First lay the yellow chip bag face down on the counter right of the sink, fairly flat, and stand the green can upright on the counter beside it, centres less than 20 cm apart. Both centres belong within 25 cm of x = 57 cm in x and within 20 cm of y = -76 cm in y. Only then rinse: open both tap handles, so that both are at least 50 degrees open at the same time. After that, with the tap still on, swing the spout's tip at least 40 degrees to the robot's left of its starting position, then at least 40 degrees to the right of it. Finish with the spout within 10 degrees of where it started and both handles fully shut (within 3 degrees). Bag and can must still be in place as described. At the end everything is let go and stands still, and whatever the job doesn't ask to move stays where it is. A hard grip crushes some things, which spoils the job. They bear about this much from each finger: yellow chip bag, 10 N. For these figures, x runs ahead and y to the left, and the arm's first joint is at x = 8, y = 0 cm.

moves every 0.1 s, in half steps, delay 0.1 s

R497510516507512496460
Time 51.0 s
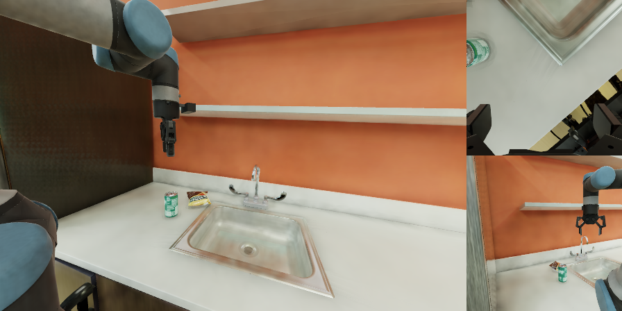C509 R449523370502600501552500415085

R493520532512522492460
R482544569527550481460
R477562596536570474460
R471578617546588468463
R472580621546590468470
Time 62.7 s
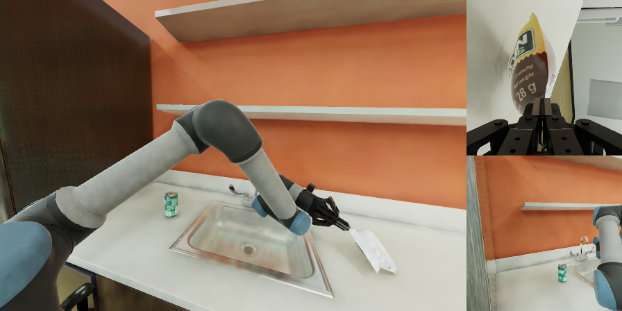C509 R600575363570531436522405479002

R494514502
R499506498498500501540
R499504498500500500540
R499504498498500501540
R497506499499500503540
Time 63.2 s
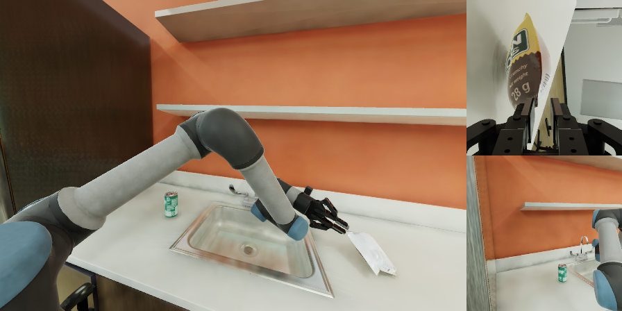C509 R599576364571528435520404481022

R499502498498500501540
R499502498500500500540
R500500500500500500531
R500502500500500500518
R500502500500500500505
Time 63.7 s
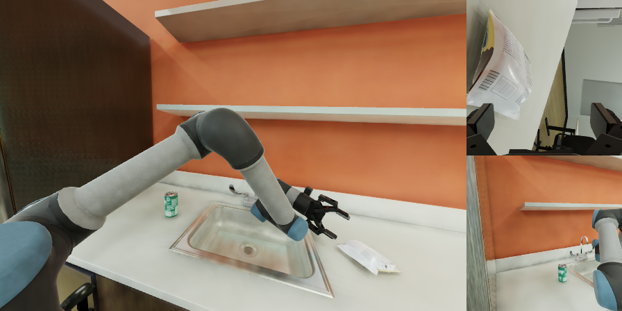C509 R599577364571528435521404481083

hold
hold
hold
R491484497
R483468493
R454440488501500502500
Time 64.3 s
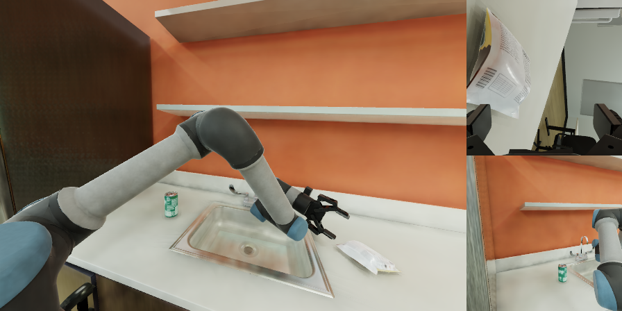C509 R598576363571528435521404482085

R434422486502498506500
R391430487507492515500
R364452490510486524500
R337474490514484531500
R335474491515482533500
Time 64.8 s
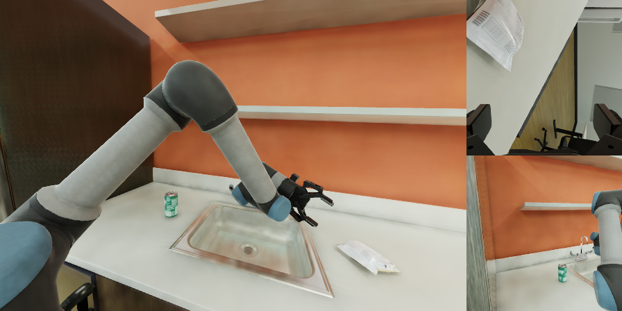C509 R576564360570538440533408479085

R332476489515482533500
R333478491512482532500
R334480493513482534500
R335480497513482534500
R339482508516482535500
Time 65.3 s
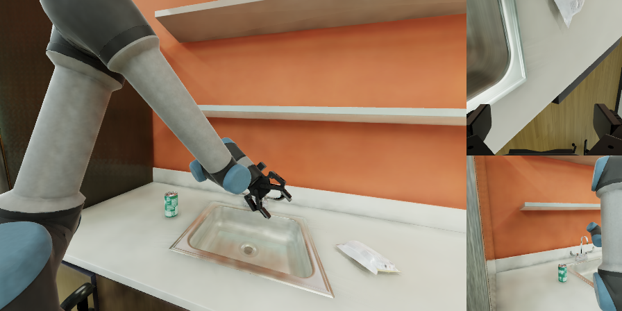C509 R538559358564562455559423477085

R340484519515482533500
R345488534516482535500
R347490541514480536500
R353494558514480537500
R354494569515480539500
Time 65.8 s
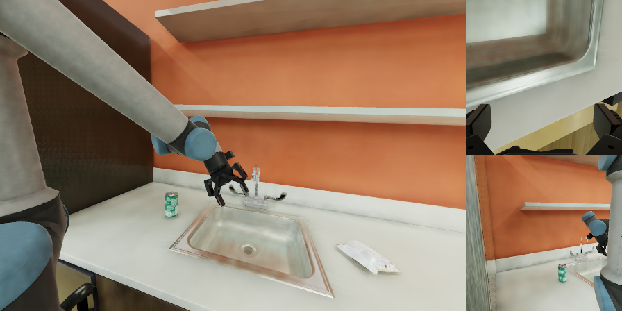C509 R503557364548583472581445479085

R362496585517480539500
R365496595517480539500
R368498606517480539500
R368498610516478541500
R371502607515480539500
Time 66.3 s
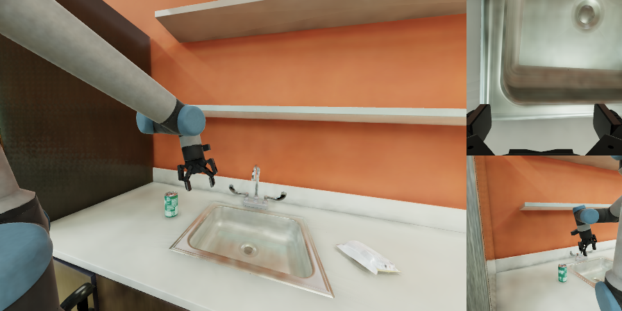C509 R471556385523597489596476489085

R373504602514480537500
R384518582511486528500
R393530566508490518500
R412542541504496507500
R423544529
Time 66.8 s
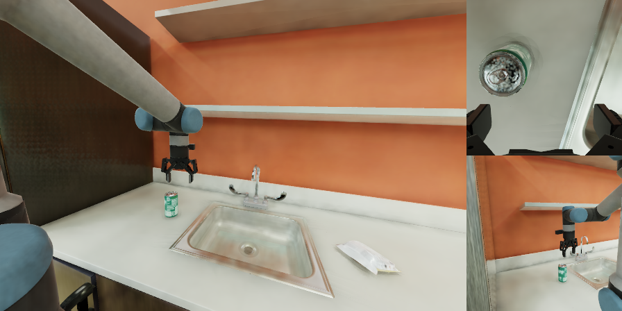C509 R445560404501600500600499499085

R448536515
R465526509
R484512503
R492506501
hold
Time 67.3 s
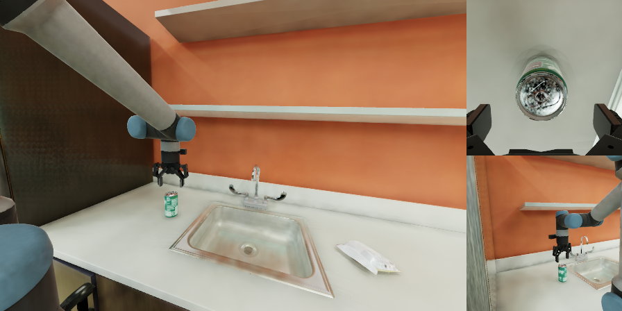C509 R436566407500600500600500500085

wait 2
R498510501
R498518501
R500540500
R500556500
R498568501
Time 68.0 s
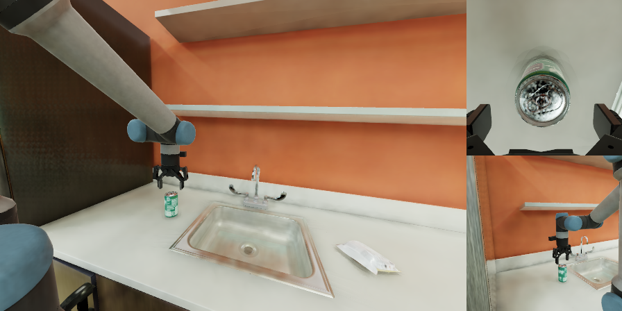C509 R435571407500600500600500500085

R498568501
R500552500
R500536500
R500514500498500501460
R500506500498502501460
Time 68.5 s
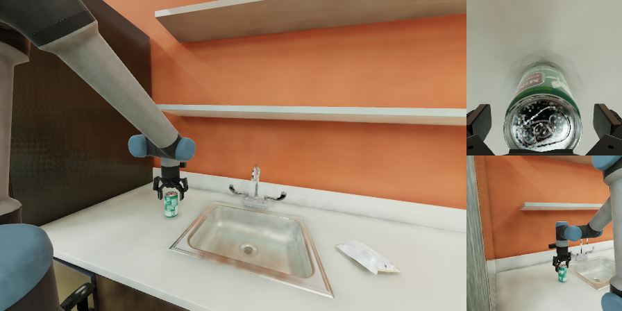C509 R435582408500600500600500500085

R500500500500500500460
R500500500500500500460
R500500500500498500460
R500500500500500500460
R500486500500500500460
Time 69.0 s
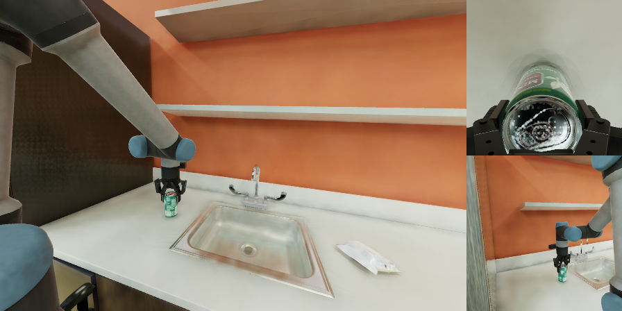C509 R435583408500600500600500500054

R500470500
R500438500
R501416502
R501420502
R501438504
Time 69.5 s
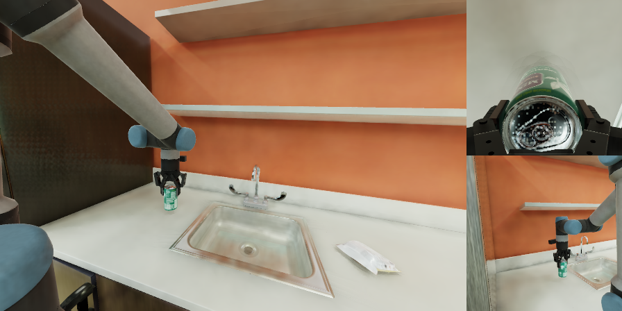C509 R435572407500600499600500500054

R501468504
R501482504
R501494502
R501494502
R501494502
R501494502
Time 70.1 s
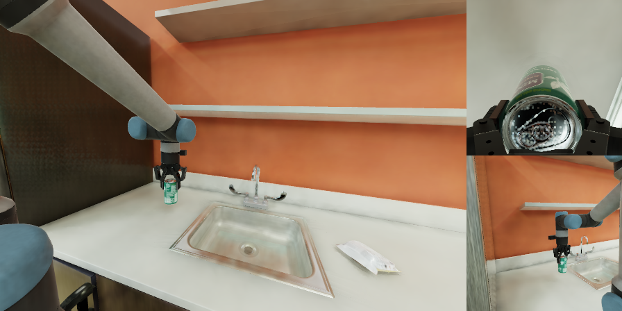C509 R435567407500600499600500500054

hold
hold
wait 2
R513500494
R527500485500498500490
R563500467500496500490
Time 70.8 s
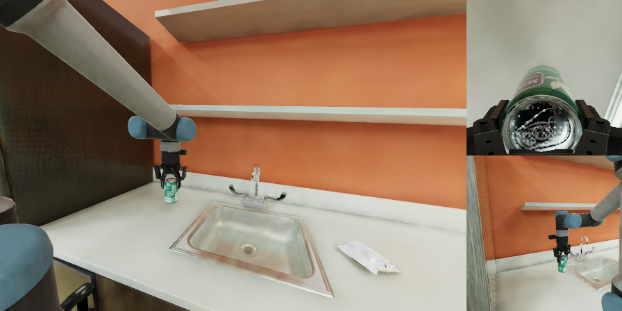C509 R436566407500600500600500500054

R589500452500492500490
R622502435500492500490
R636502428500490500490
R645502423500490500490
R645502423500490500490
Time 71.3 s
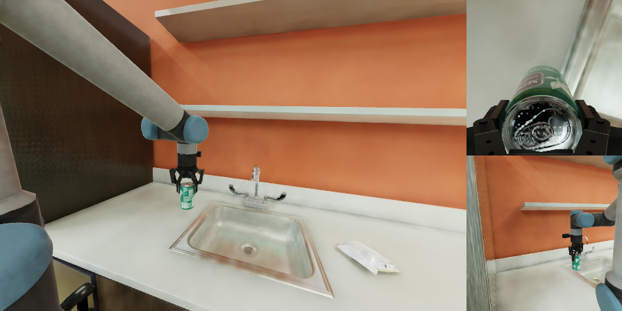C509 R460566395500600500600500506054

R645504421501490502490
R643504422499490503490
R643504422498490501490
R643502424500492500490
R645502423500492500490
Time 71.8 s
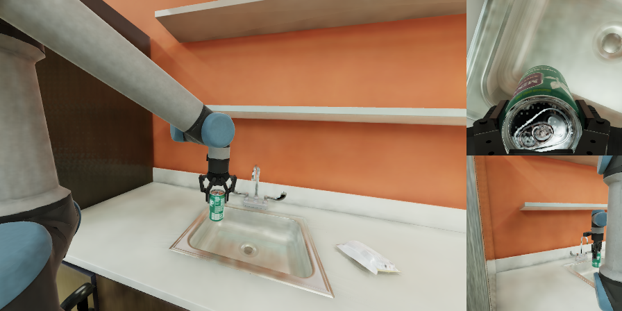C509 R493566378500600500599500515054

R646502425500490500490
R646504425498490501490
R645504423500490500490
R645504423501490502490
R645504423501490502490
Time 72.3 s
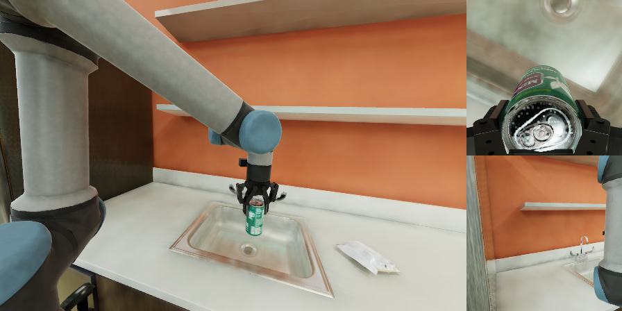C509 R526565361500600500597500522054

R645504423499490503490
R645504423498490501490
R645504423500490500490
R645506423500490500490
R645506421501490502490
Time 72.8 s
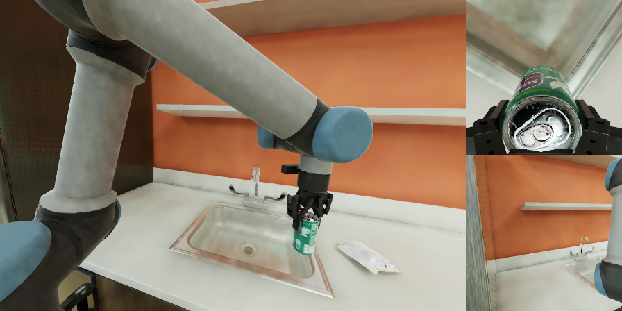C509 R559565344501600500595499531054

R645506421499490503490
R642508424501492502490
R636512426500492500490
R612528438500492500490
R592540447501494502490
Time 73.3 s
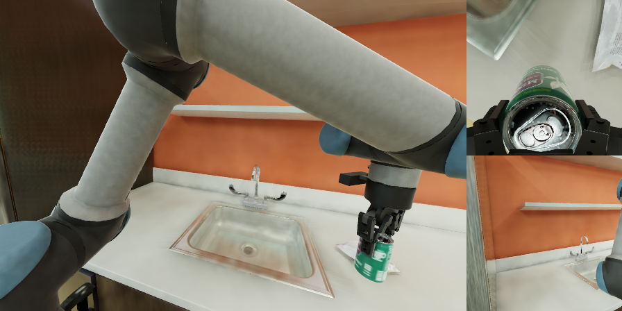C509 R592566327501600500593499538054

R558562466
R540572474
R520570485
R513558487
R506540494
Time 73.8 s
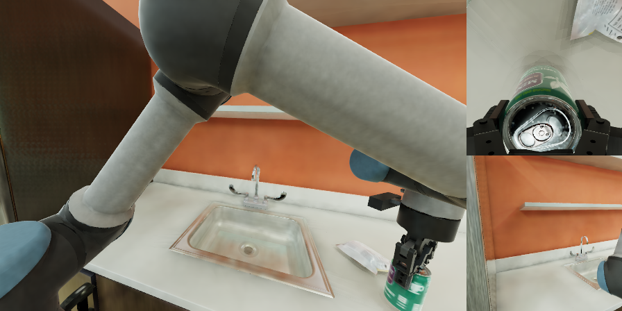C509 R603577321500600500592500540054

R501530496
R499518496
R499514496
R499512496498500501531
R499510496498502501531
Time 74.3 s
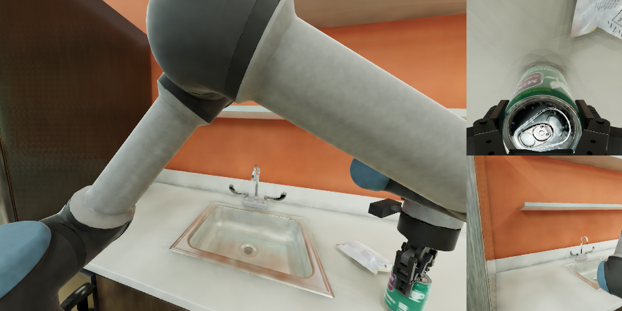C509 R604581321500600500592500540054

R499510496500502500531
R497508499501502502524
R497506499501500502511
R499504498
hold
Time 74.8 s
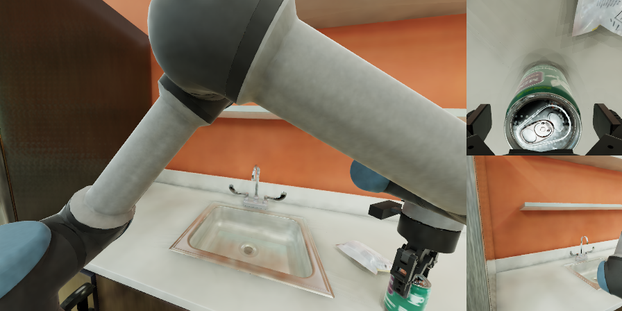C509 R604582321500600500592500539085

hold
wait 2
R500486500
R500472500
R499438504
R499412509
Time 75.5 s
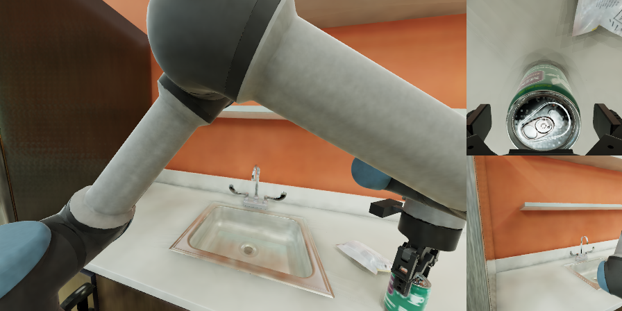C509 R604579321499600500592501539085

R487412544507496502500
R477430579512492505500
R464458623518488509475
R459472644518486511475
R452482657521486512476
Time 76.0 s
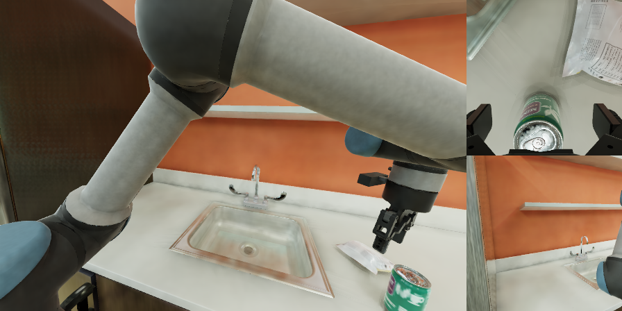C509 R599566336494600508590502544076

R452484657521486514492
R454486656523486513500
R455488658521486514500
R452490657521486514500
R452490657521486514500
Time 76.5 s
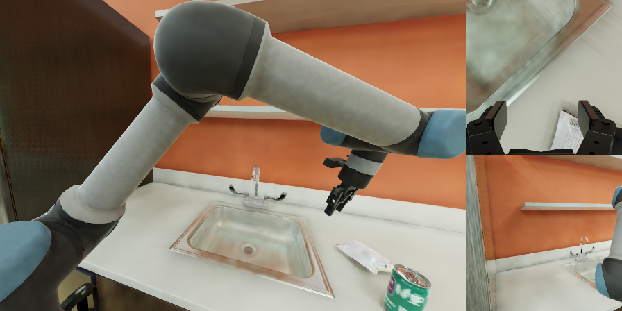C509 R588563371482596523584503553060

R452490657523486513500
R452490657521486514500
R451490653521486514500
R454490650521486512500
R459492627518488511500
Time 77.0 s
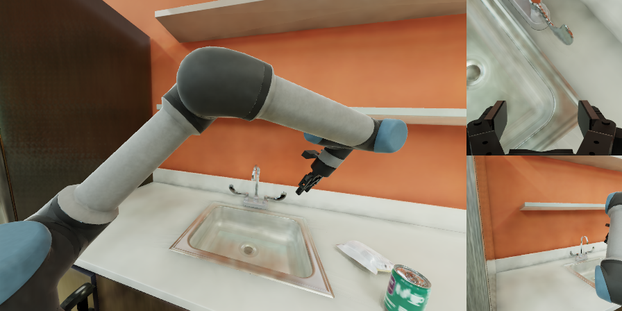C509 R578561406468588537578502563060

R466494608513490508500
R476496569508494506500
R484496549506496504500
R492498521
R495498512
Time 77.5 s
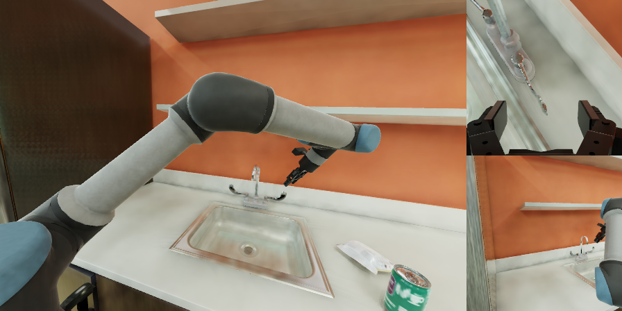C509 R572560425462582542574500567060

hold
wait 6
R494522502
R491542505
R486566509
R487574513500498500500
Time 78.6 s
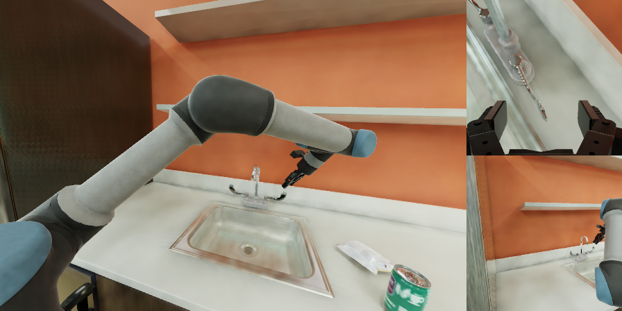C509 R571564426461582542574500567060

R483570506500502500500
R480558498500506500500
R467532471500518500500
R459512452500526500500
R446496444500534500470
